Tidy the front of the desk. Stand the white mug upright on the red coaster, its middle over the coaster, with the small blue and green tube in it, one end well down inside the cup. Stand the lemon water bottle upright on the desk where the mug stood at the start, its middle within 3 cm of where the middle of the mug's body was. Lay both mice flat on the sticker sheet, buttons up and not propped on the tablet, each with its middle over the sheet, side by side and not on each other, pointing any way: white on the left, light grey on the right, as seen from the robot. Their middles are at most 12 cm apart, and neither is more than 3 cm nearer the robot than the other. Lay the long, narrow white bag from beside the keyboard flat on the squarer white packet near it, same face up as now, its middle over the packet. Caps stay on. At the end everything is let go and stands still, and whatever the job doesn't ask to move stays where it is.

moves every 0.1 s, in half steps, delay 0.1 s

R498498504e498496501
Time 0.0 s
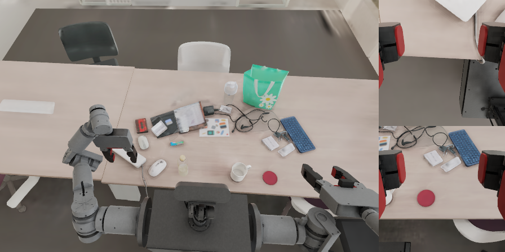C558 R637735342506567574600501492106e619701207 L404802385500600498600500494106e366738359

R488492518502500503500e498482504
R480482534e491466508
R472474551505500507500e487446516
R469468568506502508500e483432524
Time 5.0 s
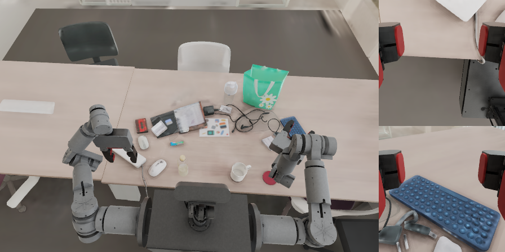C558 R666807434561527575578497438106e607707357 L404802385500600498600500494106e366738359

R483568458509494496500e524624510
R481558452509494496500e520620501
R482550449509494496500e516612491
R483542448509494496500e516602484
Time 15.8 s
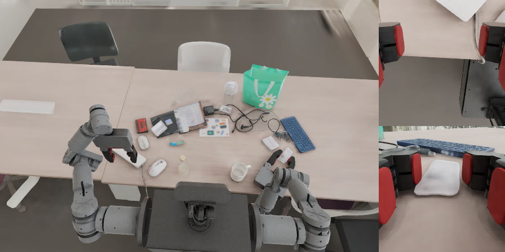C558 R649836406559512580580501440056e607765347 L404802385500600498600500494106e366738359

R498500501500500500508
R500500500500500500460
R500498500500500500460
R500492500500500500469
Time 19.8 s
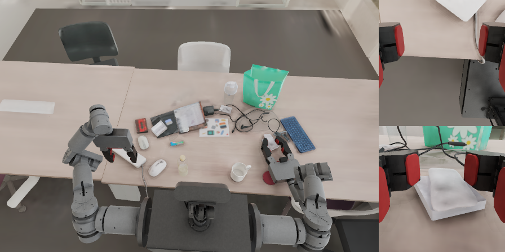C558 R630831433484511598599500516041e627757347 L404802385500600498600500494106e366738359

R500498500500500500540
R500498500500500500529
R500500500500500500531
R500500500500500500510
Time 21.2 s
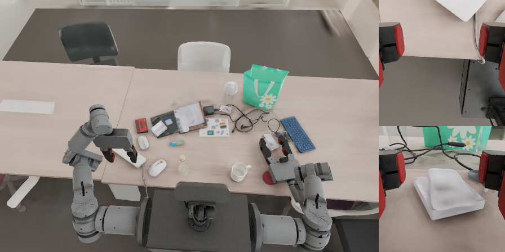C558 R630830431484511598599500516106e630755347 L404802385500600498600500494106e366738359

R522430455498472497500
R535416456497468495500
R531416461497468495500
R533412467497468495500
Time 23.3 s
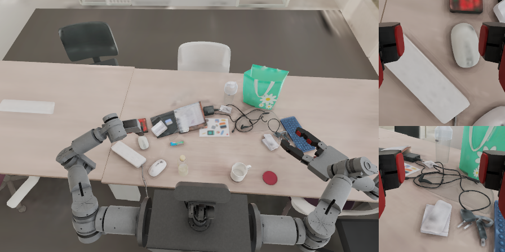C558 R644793416442518579580496560106e654733340 L407807429495593537599499515106e361737357

hold
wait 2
L501506502e502508499
L503524505503496505500e515526504
L507544507507492510500e533548509
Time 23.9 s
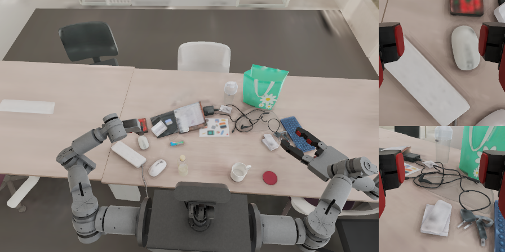C558 R644793416442518579580496560106e654733340 L406810430492592538599501517106e364740358

L518554509511490512500e550566509
L533556506514488510500e561578507
L547548504518488505500e565582499
L556538500517488500500e565580492
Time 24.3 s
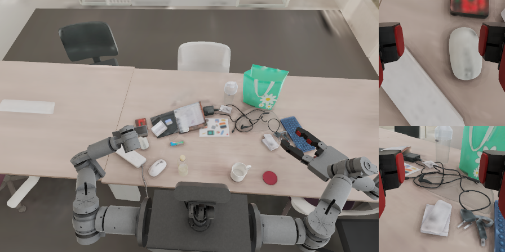C558 R644793416442518579580496560106e654733340 L412821431483587546597505525106e374753358

L555528496517488496500e561570487
L547518494514490495500e549554486
L530510494509494496500e529532489
L512502496e511514495
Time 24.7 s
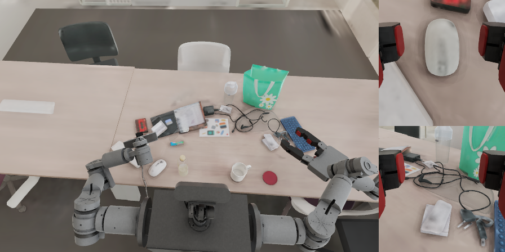C558 R644793416442518579580496560106e654733340 L423825430482583553595500532106e384764357

hold
hold
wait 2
L501512504
L501524509
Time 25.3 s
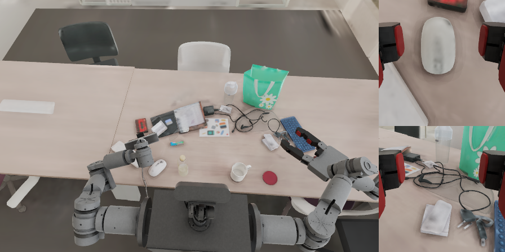C558 R644793416442518579580496560106e654733340 L422825430482583553595499532106e385767355

L500522507e519532482
L501514504e527540479
L501514502
L498514501
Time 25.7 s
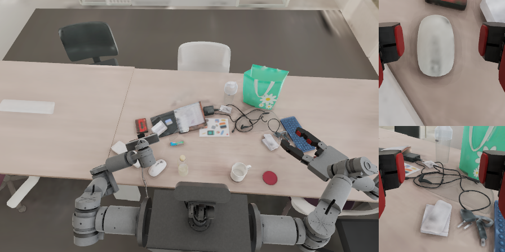C558 R644793416442518579580496560106e654733340 L423829431482583553595499532106e387772352

L498512504e517524483
L498512504e524530481
L501514502
L499514503
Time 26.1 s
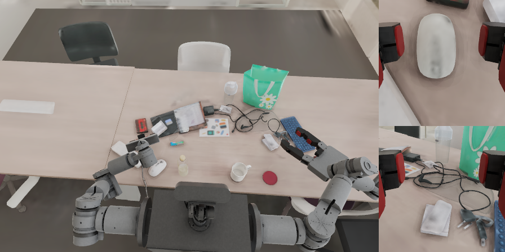C558 R644793416442518579580496560106e654733340 L422832432482583553595500532106e389776349

L498512504
L498512504e519520485
L499512503e524524481
L502510499500500500460
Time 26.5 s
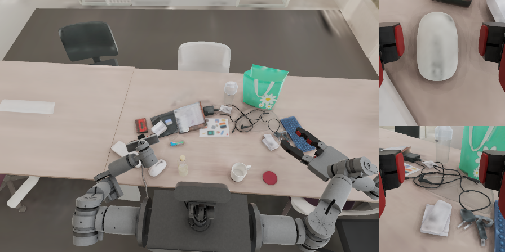C558 R644793416442518579580496560106e654733340 L422834433482583553595500532106e390778347

L500504500500500500460
L500500500500500500460
L500500500500500500460
L500500500500500500460
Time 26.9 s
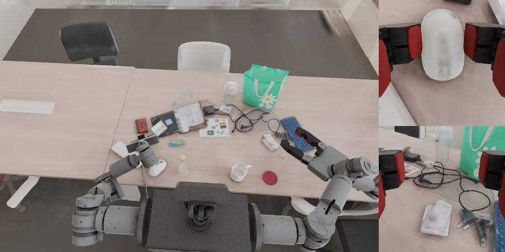C558 R644793416442518579580496560106e654733340 L422835433482583553595500532033e391779346

L500500500500500500479
L500500500500500500484
L500500500500500500484
L500500500500500500484
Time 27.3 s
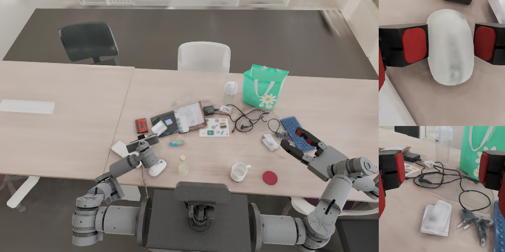C558 R644793416442518579580496560106e654733340 L422835433482583553595500532028e392778347

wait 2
L500492500
L500484500
L503448505
L506412513e542466539
L514400524e552454547
L519404528
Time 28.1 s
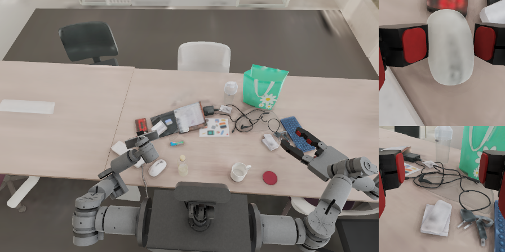C558 R644793416442518579580496560106e654733340 L423820435482583553595500533028e398772353

L525408536
L530410543
L534416549
L536420555
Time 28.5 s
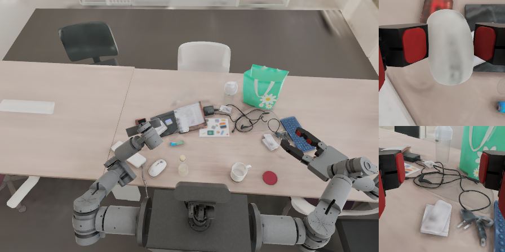C558 R644793416442518579580496560106e654733340 L428802444481583553594500533028e407758362

L538424559
L542426561e533404530
L526456538e517438517
L508484511
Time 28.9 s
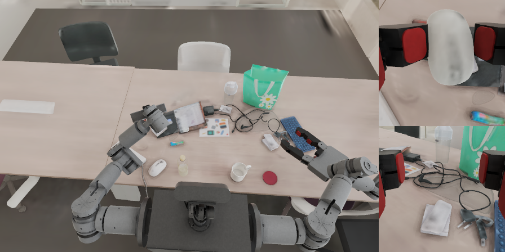C558 R644793416442518579580496560106e654733340 L436788455483582554595499532028e413744368

hold
hold
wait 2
L511502505501502502490e504498499
L536508517501512502490e507502500
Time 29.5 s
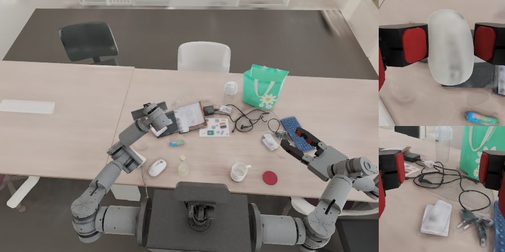C558 R644793416442518579580496560106e654733340 L436789455482583553595500532028e413743368

L568516528502526503490e508506497
L606524536505538504490e509510496
L634532539506548505490e512514496
L657536533508554504490e515516494
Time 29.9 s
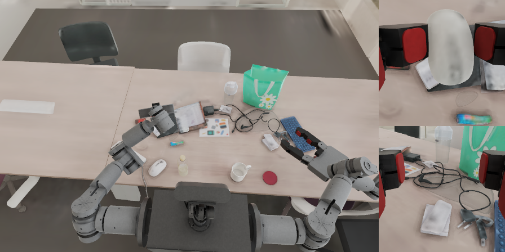C558 R644793416442518579580496560106e654733340 L456793462494580559600502507028e415744368

L674538523509558503490e517516493
L683538512511562505490e517516493
L686538498512560504490e519516492
L681534484513558501490e519516492
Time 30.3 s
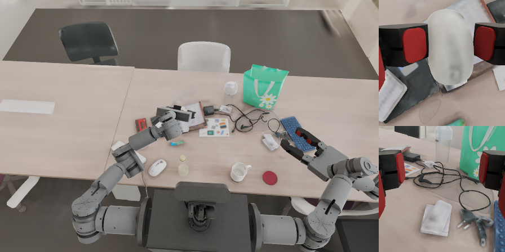C558 R644793416442518579580496560106e654733340 L493801465518576563593507464028e419747366

L668530471513554501490e517514493
L647524466513546501490e517512493
L623518466510538500490e515510494
L589512470507528500490e511508495
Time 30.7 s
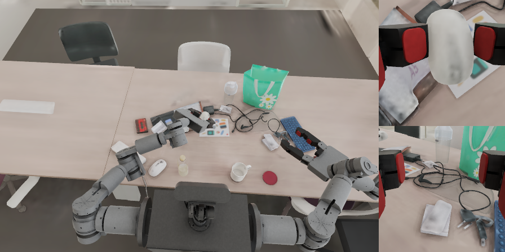C558 R644793416442518579580496560106e654733340 L525807458539571559575512435028e422750365

L552506481504516499490e503506498
L520504494502506499490e499504498
hold
hold
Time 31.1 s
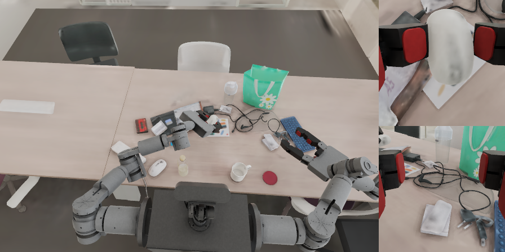C558 R644793416442518579580496560106e654733340 L531808456544570557570513430028e423750364

hold
hold
L509506496499502498490e502502499
L534526489496510498490e509502496
L563548483494518495490e520500494
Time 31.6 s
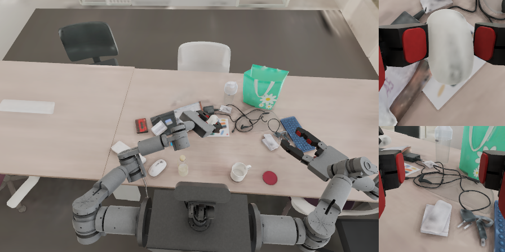C558 R644793416442518579580496560106e654733340 L533810456545570555568513428028e425751364

L585558475492522491490e529500492
L591558476492522489490e535498490
L586548484495518486490e535496490
L570536493497512485490e530498491
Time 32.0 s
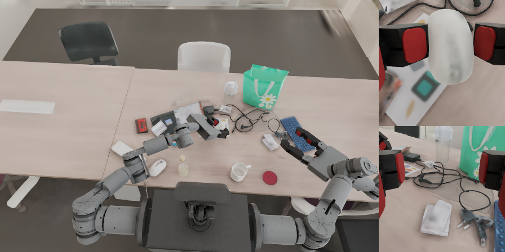C558 R644793416442518579580496560106e654733340 L551822452558568544557504418028e430751363

L550522499500508486490e523498491
L530512501502504492490e514500495
L511504502e508498497
hold
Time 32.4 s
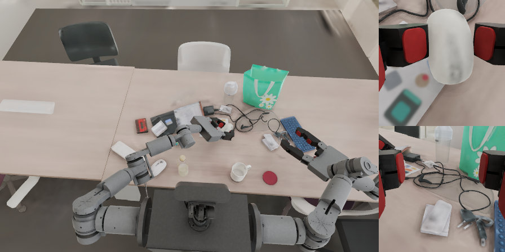C558 R644793416442518579580496560106e654733340 L557826452564565542554501416028e433751361

hold
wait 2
L499512498
L496522498
L495528496
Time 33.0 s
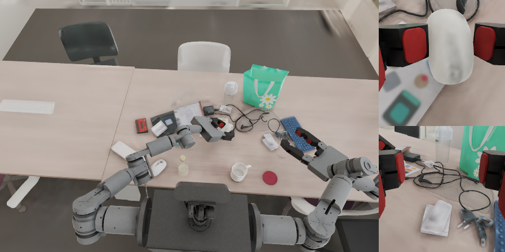C558 R644793416442518579580496560106e654733340 L558827451564564542554500416028e433752361

L495522496e507526485
L499522498e512524482
L498528501
L502520499
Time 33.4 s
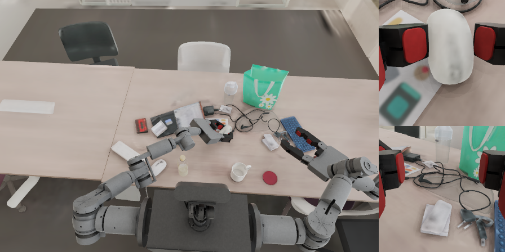C558 R644793416442518579580496560106e654733340 L557832451564565542554501416028e434755359

L502514499
L500506500500500500540
L499502498500500500540
L500500500500500500540
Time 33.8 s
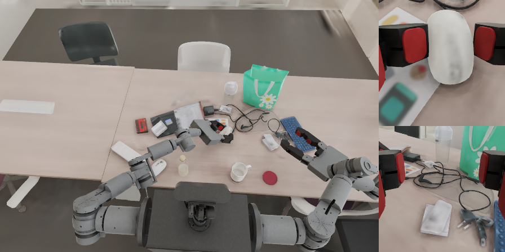C558 R644793416442518579580496560106e654733340 L558834451564564542554501416061e435756358

L500500500500500500526
L498500501500500500536
L500500500500500500512
hold
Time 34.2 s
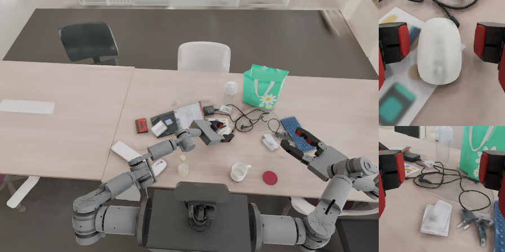C558 R644793416442518579580496560106e654733340 L558834451564564542554501416084e435756358

hold
L491492494500500500505
L483484490
L466464482498500501524
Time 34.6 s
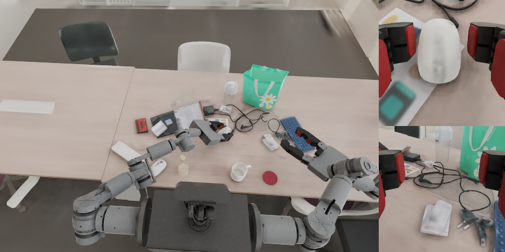C558 R644793416442518579580496560106e654733340 L556831450565564542554501416086e431758358

L455442473498500501523e444536500
L452430473500500500506e447530498
L454430476
L472462488
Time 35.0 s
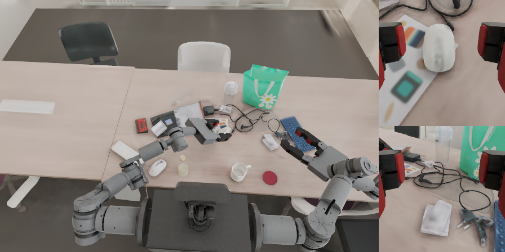C558 R644793416442518579580496560106e654733340 L548818444565564541553501415106e423762359

L491490497
hold
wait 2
L481504501497498502500e490498502
L431514499491496508500e459492511
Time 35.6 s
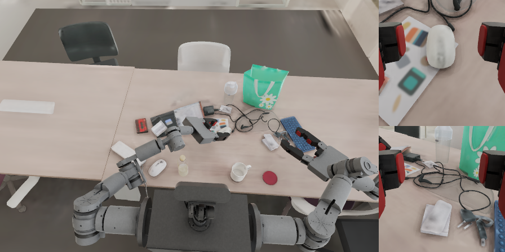C558 R644793416442518579580496560106e654733340 L545817443564565541554500416106e416762360

L365524491486494515500e420484519
L310524476480492521500e388474522
L274522452475492527500e372460519
L259512426476494532500e366446510
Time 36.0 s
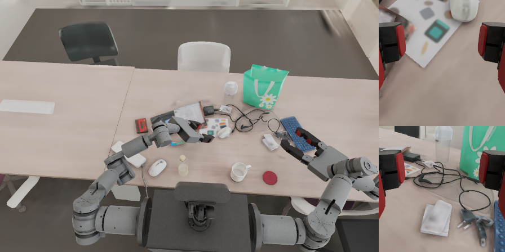C558 R644793416442518579580496560106e654733340 L509822438552579534558497419106e399757363

L258504408477496533500e370442498
L278500401481498533500e386442489
L321494415485500527500e411452484
L388494444491500518500e449468489
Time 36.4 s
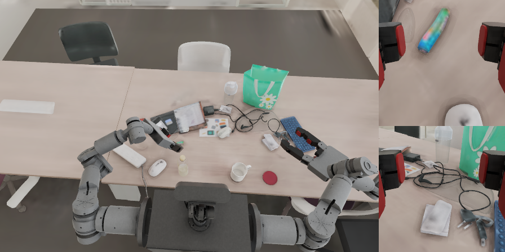C558 R644793416442518579580496560106e654733340 L464821419531592522561499421106e377747362

L458496478497500507500e479488495
L492498496
hold
hold
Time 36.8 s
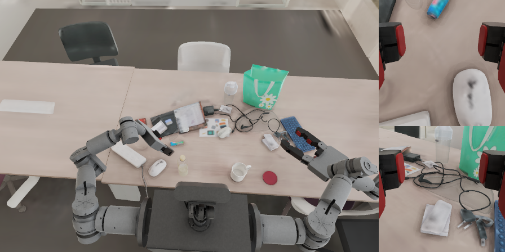C558 R644793416442518579580496560106e654733340 L458821416529593521561500421106e372744361

hold
L491510462493500505500e501500502
L467526382483498517500e504500502
L436534330481496528500e504500502
L434526363485496525500e501502502
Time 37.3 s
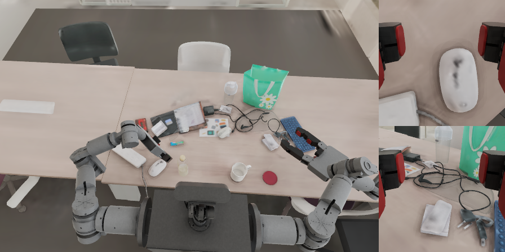C558 R644793416442518579580496560106e654733340 L453824396519597513562499422106e372744361

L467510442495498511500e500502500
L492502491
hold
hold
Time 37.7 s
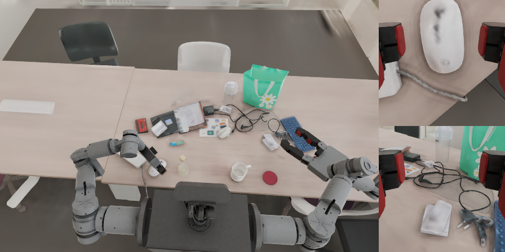C558 R644793416442518579580496560106e654733340 L448826388513599511563500422106e372745361

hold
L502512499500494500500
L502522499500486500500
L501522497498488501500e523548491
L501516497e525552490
